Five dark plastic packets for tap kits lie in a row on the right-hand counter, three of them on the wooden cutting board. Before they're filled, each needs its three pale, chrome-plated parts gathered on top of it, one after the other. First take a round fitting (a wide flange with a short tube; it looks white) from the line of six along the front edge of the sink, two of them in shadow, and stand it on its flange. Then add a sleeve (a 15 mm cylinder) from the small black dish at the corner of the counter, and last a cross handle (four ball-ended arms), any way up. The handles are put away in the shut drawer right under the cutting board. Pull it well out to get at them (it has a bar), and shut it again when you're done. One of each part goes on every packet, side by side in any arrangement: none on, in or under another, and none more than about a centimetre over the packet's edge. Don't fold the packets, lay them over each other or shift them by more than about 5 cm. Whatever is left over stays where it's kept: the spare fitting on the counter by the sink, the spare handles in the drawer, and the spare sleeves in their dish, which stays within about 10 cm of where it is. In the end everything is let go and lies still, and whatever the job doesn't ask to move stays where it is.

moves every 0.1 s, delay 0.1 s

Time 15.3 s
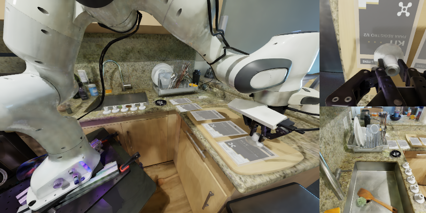C527 R599577321521598504477501597026e475470321

R507510499
R506510499
R505507499
R503504500
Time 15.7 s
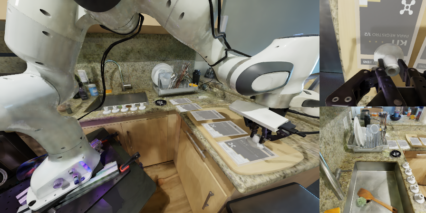C527 R600580321521598505477500597026e476472320

hold
R499498501
R498497501
R497498500
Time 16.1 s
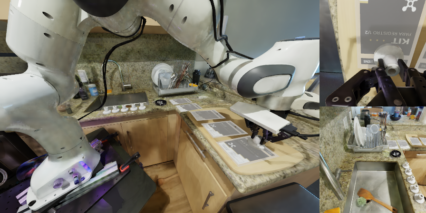C527 R601581321521598505477500597026e477473320

R497499500
R496499500
R496499500
R496499500
R497499500
R497498500
R497498500
R498498500
R498499500
R498502499
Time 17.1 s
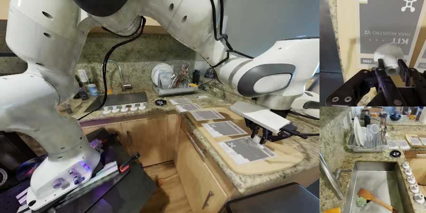C527 R601580321521598505477500597026e477473320

R498505499
R498505499
R499504499
R500503500499500499525
R500502500499500499525
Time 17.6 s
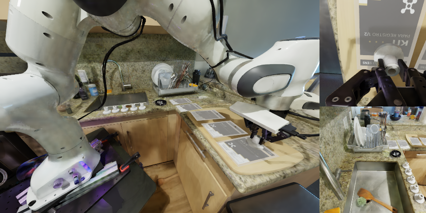C527 R600581321520598505477499597026e477473320

R501502500499500499525
R501502500499500499517
R501502499499500499508
hold
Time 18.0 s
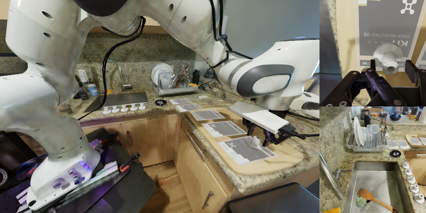C527 R600581321520598505477499597051e477473320

R501501499
R501500499
R501500499
hold
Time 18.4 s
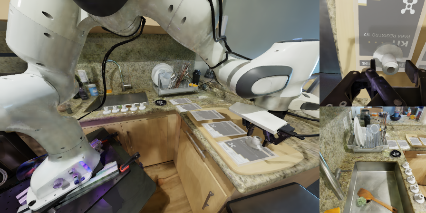C527 R600581321521598505476500597051e477473320

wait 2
R500490499
R500481500
R496465503
R491452506
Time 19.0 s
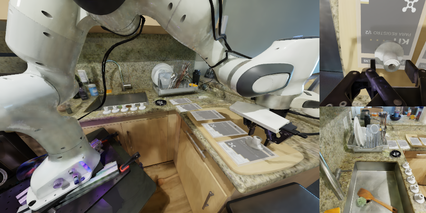C527 R601580321521598504476501597051e476473320

R477461514
R464474522
R455489526501501503500
R450498529501501503500
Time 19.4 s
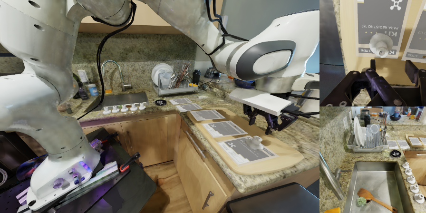C527 R599568323523597504476501597051e471467321

R451501528
R453500527
R453500526
R454498526
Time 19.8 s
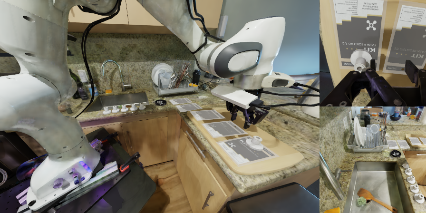C527 R586568333521598505475500597051e463459323

R455498526
R455497526
R456497527
R457497527
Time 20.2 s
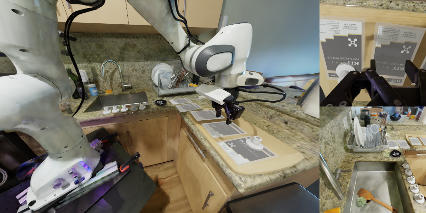C527 R572569342520598505475500597051e454453325

R458497527
R458497527
R459497527
R459496528
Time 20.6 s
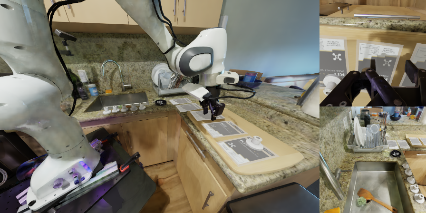C527 R560570350520598505475500597051e446449325

R459496529
R461496528
R461496528
R461496528
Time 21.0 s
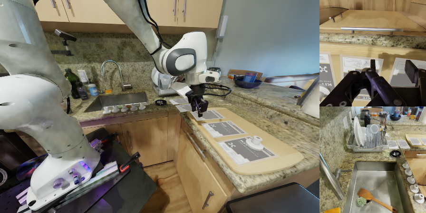C527 R548570358520598505475500597051e439446325

R462495528
R462495528
R462495529
R463495528
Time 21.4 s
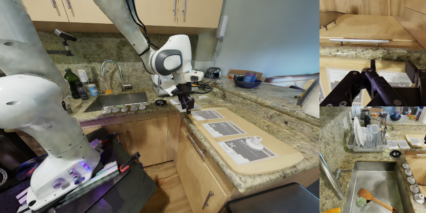C527 R537571366520598505475500597051e433444324

R463495528
R464495529
R465495528
R465495529
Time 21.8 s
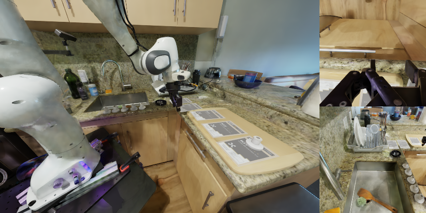C527 R523571375520598505475500597051e427443323

R464495529
R465495529
R465495529
R465495529
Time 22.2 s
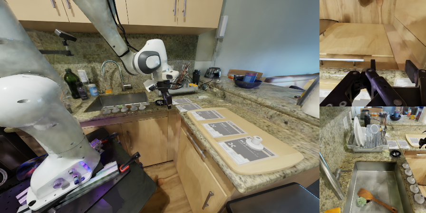C527 R511571383520598505475500597051e422442323

R466495529
R466495530
R465495530
R466495530
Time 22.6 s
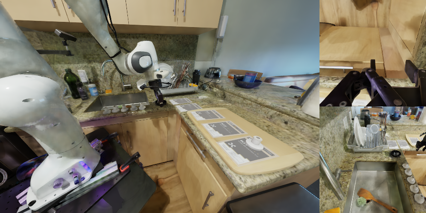C527 R501572391520598505475500597051e418441323

R465495530
R465495530
R466495530
R465495530
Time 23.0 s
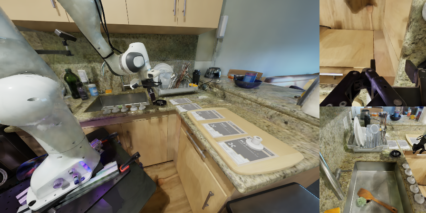C527 R488572400521598506475499597051e415441323

R464495530
R465495528
R476494521
R481494519
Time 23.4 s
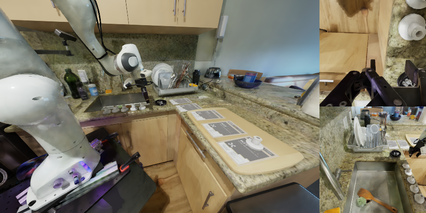C527 R477573408521598507475499597051e413441324

R485494517498502500500
R485494518498502500500
R486493519
R488493518
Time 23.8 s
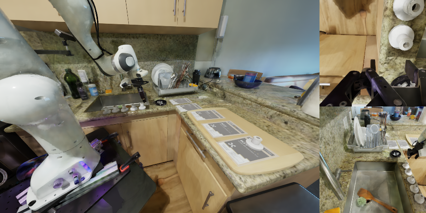C527 R471573411521598506475499597051e412441324

R491493517
R493494516
R494494515
R496495514
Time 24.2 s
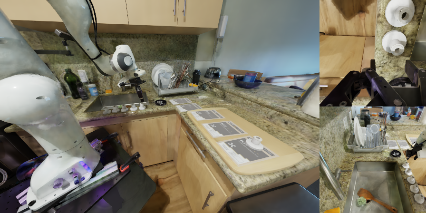C527 R467573414521598506475499597051e411441324

R496495514
R495495515
R497495514
R498496513
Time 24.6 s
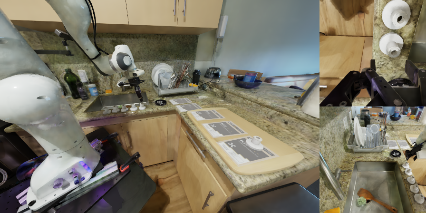C527 R465572415521597506475499597051e411441325

R500496511
R501496511
R501496511
R501496511
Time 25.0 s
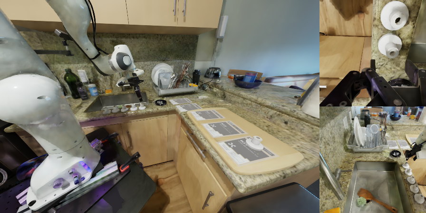C527 R465572415522597506475499597051e411441325

R501497510
R502499508
R502501504
R502501501
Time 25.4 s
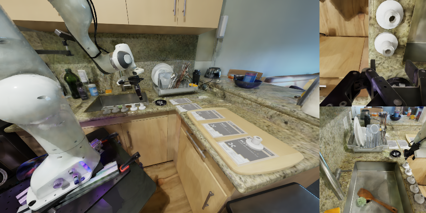C527 R464571418521598505476500597051e411442326

R502501499
R502500498
R502499498
R501499498
